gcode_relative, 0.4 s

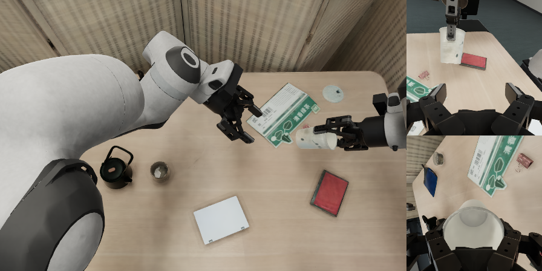R 451 -314 169, 20 70 -68, -19 -66 -73, 66. L 457 -119 215, -36 -76 -55, -93 32 17, 85. Camera 121 -3 880, 42 2 -91, 2 -100 -2

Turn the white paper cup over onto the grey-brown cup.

T1 G91 G1 X-8.6 Y45.0 Z21.3 A15.1 B-4.6 C-0.5 S66.0
T2 G91 G1 X0.0 Y0.0 Z0.0 A0.0 B0.0 C0.0 S85.0
